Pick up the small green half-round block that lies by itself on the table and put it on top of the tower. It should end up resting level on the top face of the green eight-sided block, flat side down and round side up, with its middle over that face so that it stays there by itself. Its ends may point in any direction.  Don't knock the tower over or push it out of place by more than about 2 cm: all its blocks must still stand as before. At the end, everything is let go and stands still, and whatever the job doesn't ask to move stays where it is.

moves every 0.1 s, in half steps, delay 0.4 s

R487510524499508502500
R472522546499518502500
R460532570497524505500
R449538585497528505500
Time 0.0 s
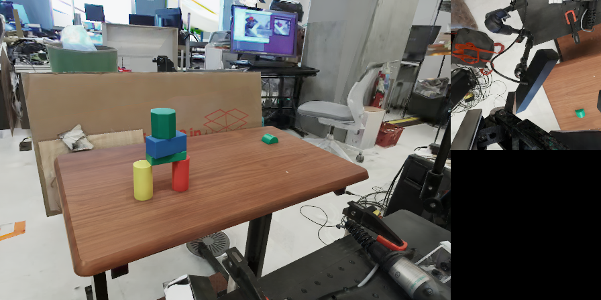C523 R584476348512597520403516481084e596417217

R447538594496530507500
R458528578497526505500
R460528580497526505500
R461528582497528505500
R458532589498530507500
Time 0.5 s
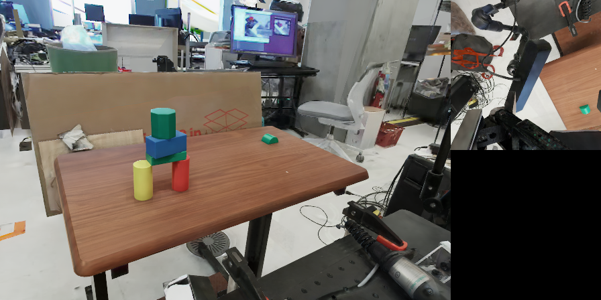C523 R579481355512598518401514491084e593411224

R465526575499526504500
R464532579499526504500
R462536579500528506500
R458540587498530507500
R464532573498524507500
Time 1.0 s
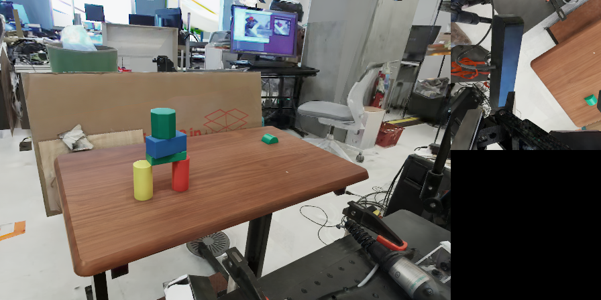C523 R572488367512598514401511506084e588404241

R463536577497526505500
R462540579500528506500
R457546585500530506500
R464538573500524506500
R462542573498526507500
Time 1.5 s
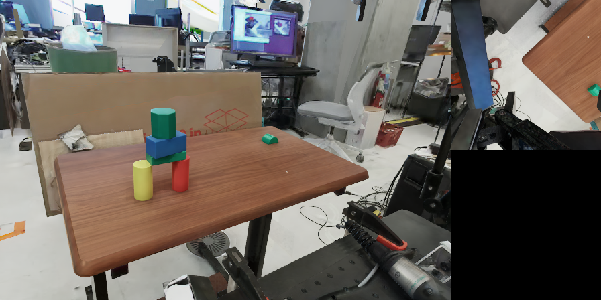C523 R566496378511599511403508521084e584400257

R461544576498528507500
R459550582498530509500
R464542571500526506500
R464548573500526506500
R462552573500528506500
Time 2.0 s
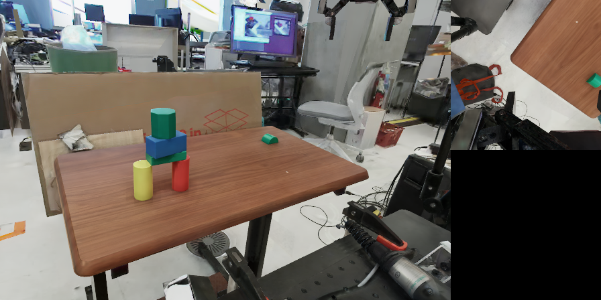C523 R560504389510599508407506535084e580400273

R458556578500530508500
R463546567500524506500
R461552567498526507500
R462556569498528509500
R457562575500530508500
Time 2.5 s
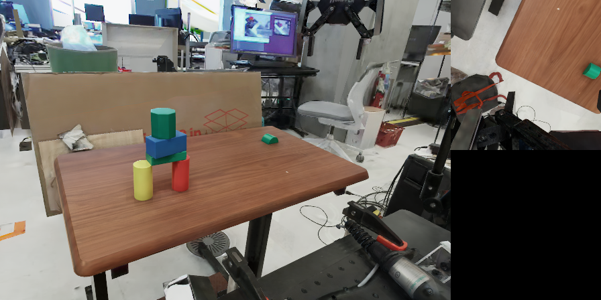C523 R554513399508599506413505550084e577403287

R463552565500524508500
R462558563500526506500
R460560563500528508500
R457568568500530508500
R463556559500524506500
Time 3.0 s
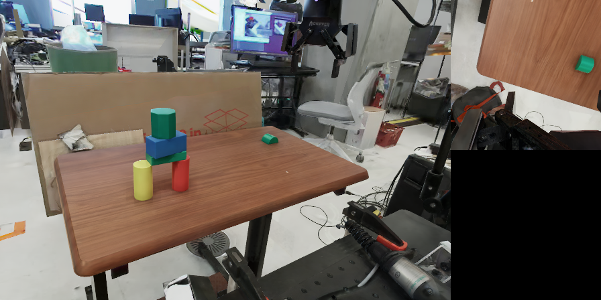C523 R549523409506600503422503563084e574409301

R465562558500524506500
R467568558500526506500
R467572560500528506500
R472562552500524506500
R477560547501516504500
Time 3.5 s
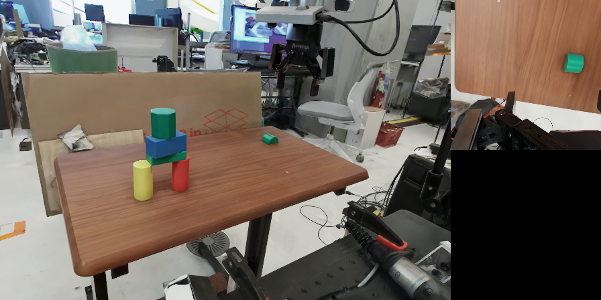C523 R543535417503600501432501573084e571417313

R480552542503510503500
R482544537502506501500
R483538533
R484530529
R488524526
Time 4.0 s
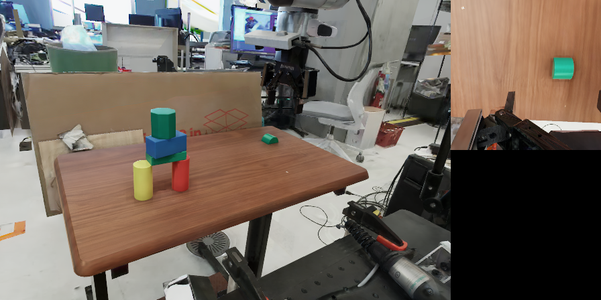C523 R540547423501600499441501581084e568425322

R489520523
R491518523
R491518521
R491518521
R490514519
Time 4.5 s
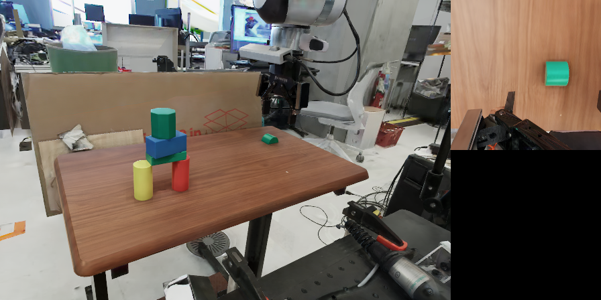C523 R538554426500600499442501582084e567430326

R492508518
R494504516
R495500514
R495500514
R495500512
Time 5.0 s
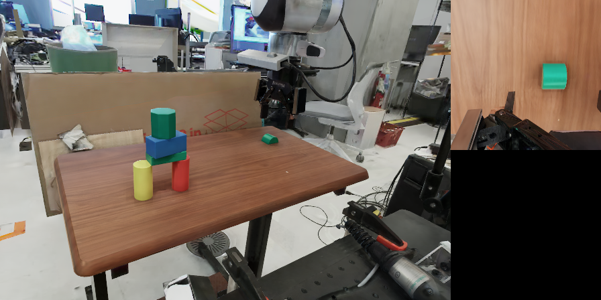C523 R537557427500600499442501582084e566433328

R494500510
R496500507
R499500504
hold
hold
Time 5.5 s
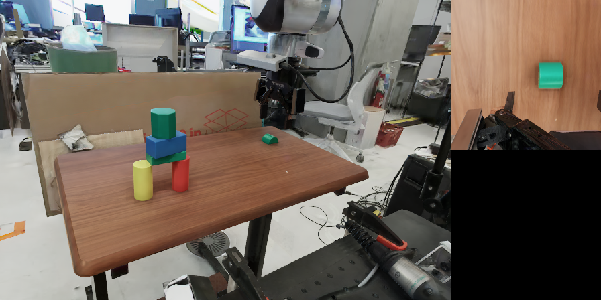C523 R537557429500600500443500582084e566434328

hold
hold
R499504494500500500473
R498510490500500500473
R498512490500500500476
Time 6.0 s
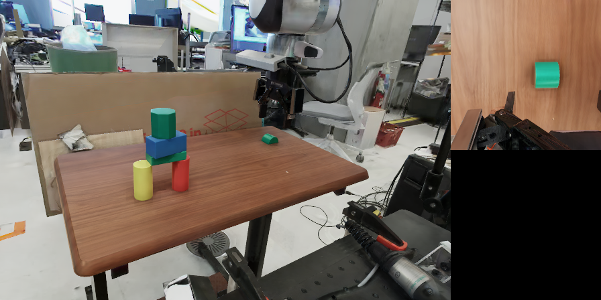C523 R536557429500600500443500582084e565434329

R497516486500500500486
R498516484500500500495
R498514484
R500516484
R502516483
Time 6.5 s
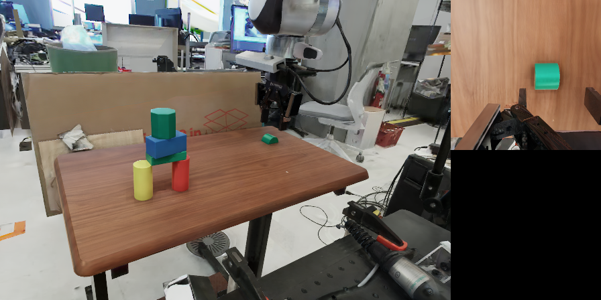C523 R536558429500600500443500582059e565435329

R502516483
R502516483
R502518485
R502516485
R503516487
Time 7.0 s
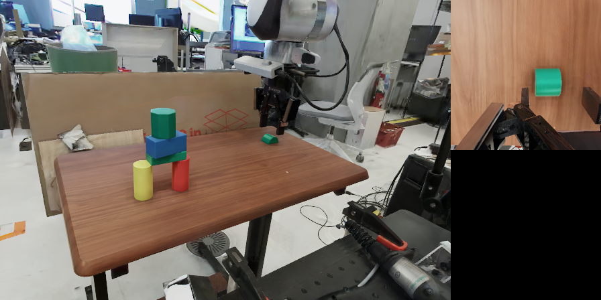C523 R535561429500600501443500582057e565436330

R503518487
R503514487
R503510487
R503506487
R503502489
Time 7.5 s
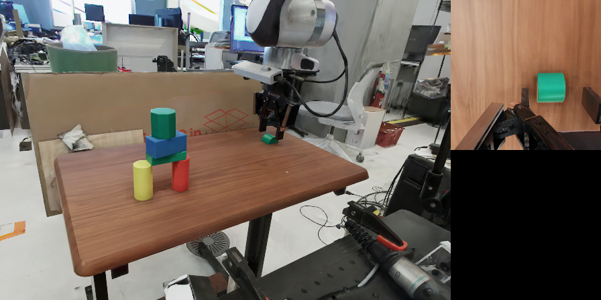C523 R535564428500600500443500582057e564437330

R503500489
R504496491
R502494493
R503492495
R501492496
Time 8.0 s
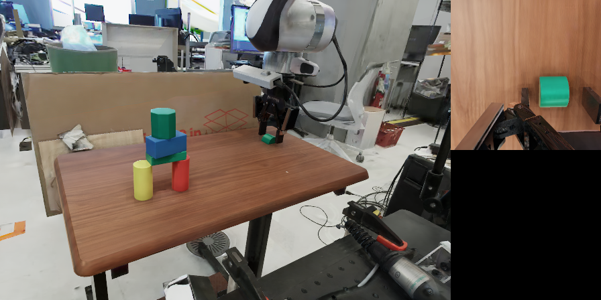C523 R535566428500600500443500582057e564438331

R501494496
R501496498
hold
hold
hold
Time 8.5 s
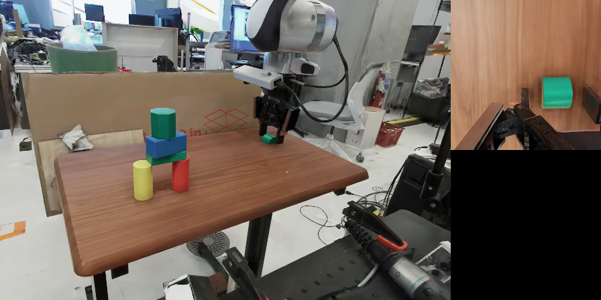C523 R535566427500600500444500583057e564437330

hold
R500502502500500500460
R500502502500500500460
R500502502500500500460
R500502502500500500460
R500502500500500500465
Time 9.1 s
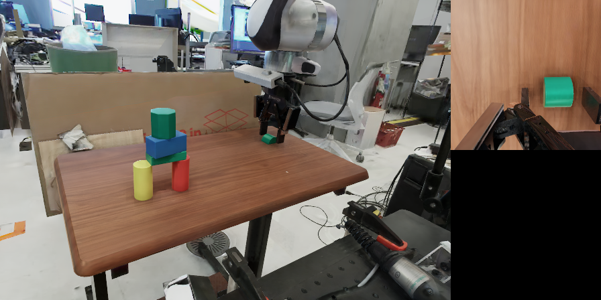C523 R536566427500600500444500583056e564436330

R500502500500500500471
R500502500500500500471
R500502500500500500471
hold
hold
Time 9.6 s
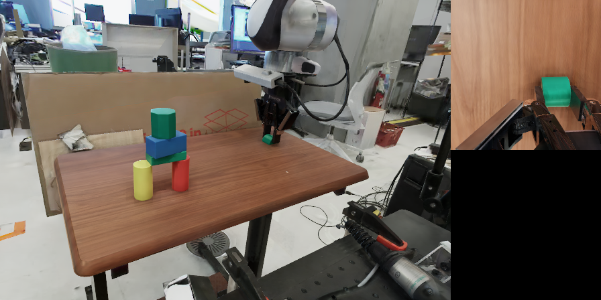C523 R536566427500600500444500583029e564436330

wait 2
R498478499
R497454497
R486410485
R478372468
R462352439
R453348417
R441360395494500500490
R436374382494500500490
R441400385494500500490
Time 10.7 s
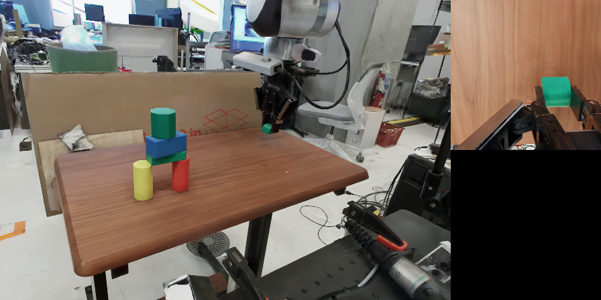C523 R534556427500600503444497583029e564432326

R448420391494500500490
R455436402
R473454426
R470460429
R465460426
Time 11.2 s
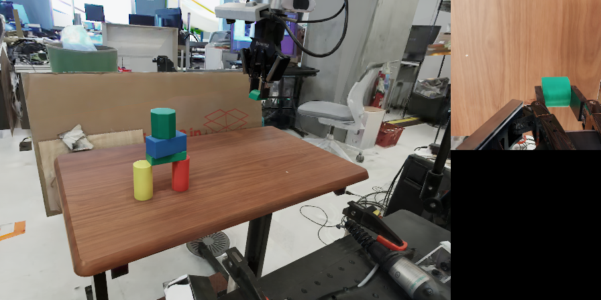C523 R521533413499600503443497582029e564418312

R457456418
R464460429
R461460425
R460462423
R455464416
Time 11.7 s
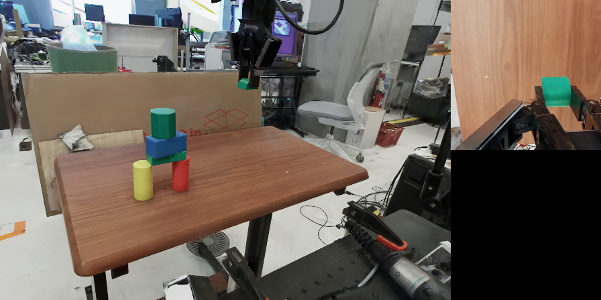C523 R513526401499600502444498582029e564412303

R466470430
R463470427
R461472425
R455472416
R464476431
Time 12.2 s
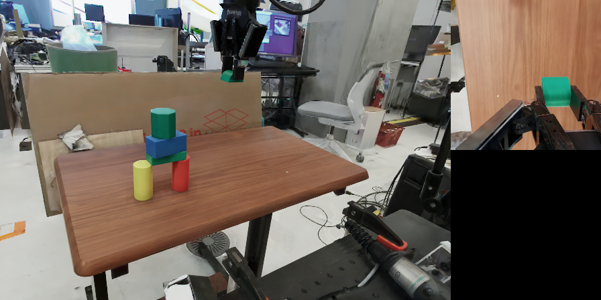C523 R504521389499600502443498582029e564408296

R462478429
R461482427
R456484422
R462484431
R468486438
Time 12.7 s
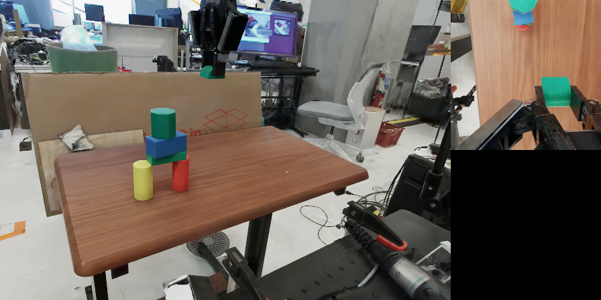C523 R495519378499600502443498582029e564406290

R474488447
R478490454
R480490460
R483490465
R485490471
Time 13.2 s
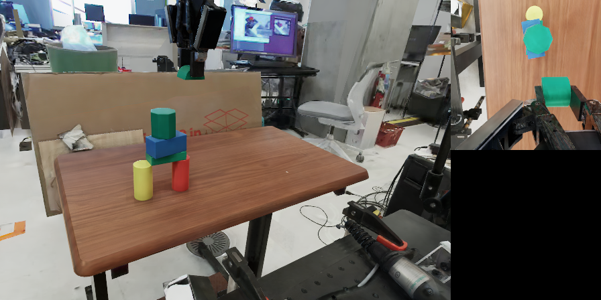C523 R487518366499600501443498582029e564405287

R487488474
R488488476
R488488478
R488488478
R491488482
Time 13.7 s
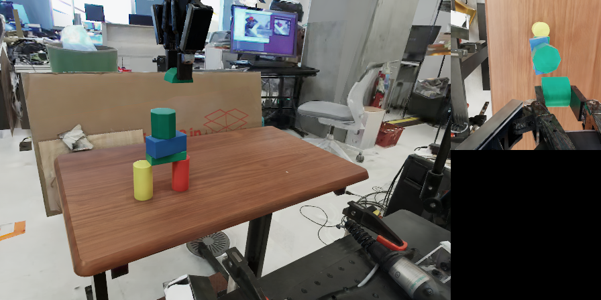C523 R483519361499600501444499583029e563405285

R494488485
R498488490
R500488492
R500488494
R502492493
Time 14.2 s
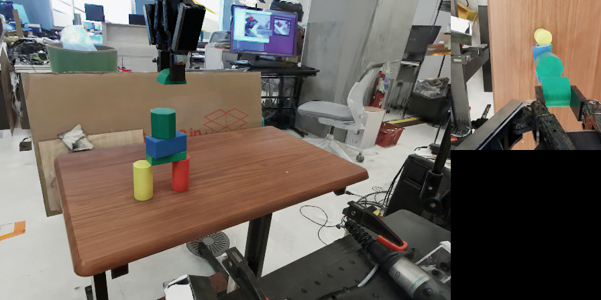C523 R481519358500600501444499583029e563405285

R503494495
R503498497
hold
hold
hold
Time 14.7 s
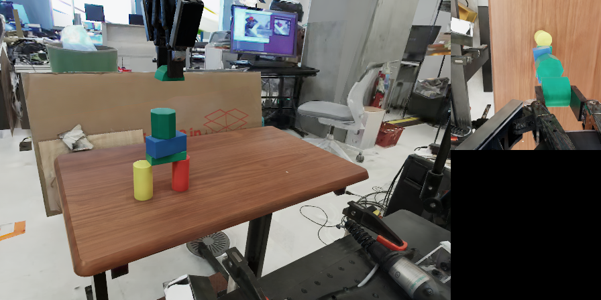C523 R480517357499600501443499582029e563404284

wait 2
R494506500
R491510498
R489512497
R487518499
R485522499
R486522501
R486524503
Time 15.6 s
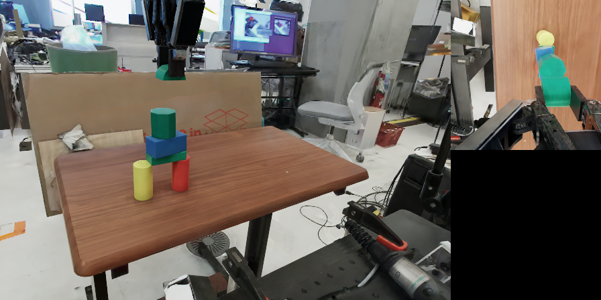C523 R481517356500600500444500583029e564404284

R485526506
R485524508
R484526510
R484526510
R484526510
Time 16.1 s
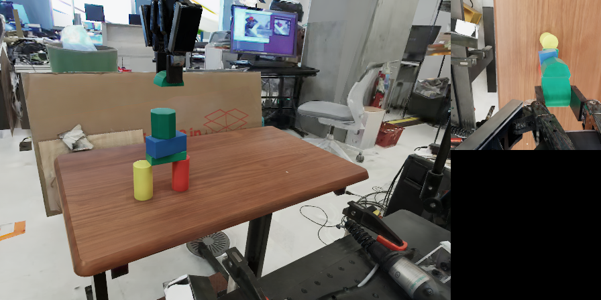C523 R481519355501600499444501583029e563405284

R484528510505500503490
R486528510505500503490
R486526512505498503490
R486526512507498502490
R486528512507498502490
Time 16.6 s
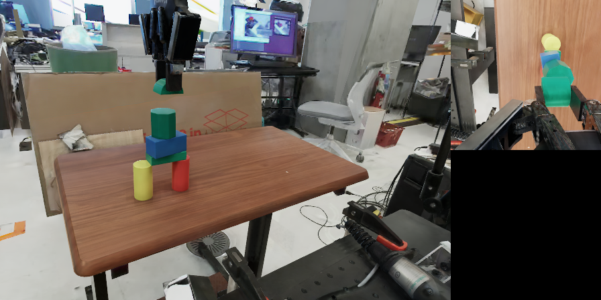C523 R480522355501600498444502583029e562405286

R486526512507498502490
R486526512507498502490
R487526514507498502490
R489522513507498502490
R489522513507498502490
